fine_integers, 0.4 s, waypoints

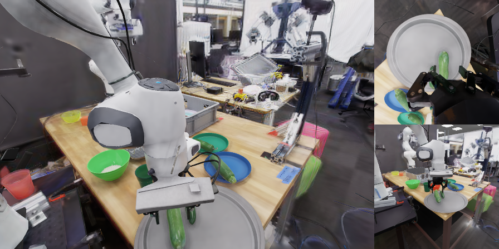R 377 -228 81, 0 0 -100, -88 47 0, 73. Camera 235 -518 497, 51 74 -44, 81 -59 -5
37722,-22843,8052,16223,-26890,-10,7278

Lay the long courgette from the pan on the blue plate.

38680,-23207,2144,16732,-26733,353,7283
